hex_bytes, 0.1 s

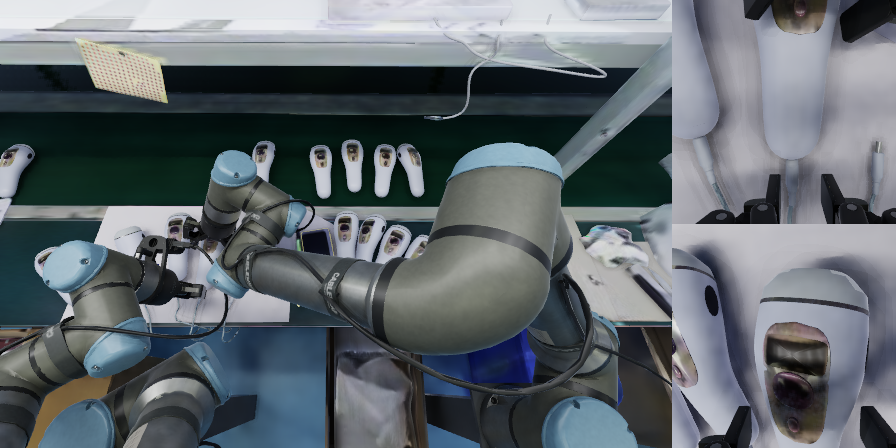R -317 706 309, -43 90 -13, 90 42 -9, 72. L -333 707 194, 15 98 15, 99 -14 -10, 30. Camera 757, 1 88 48, 100 -1 0

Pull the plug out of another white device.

7FD7FF82E8008008003027F87F1844800800800BD9
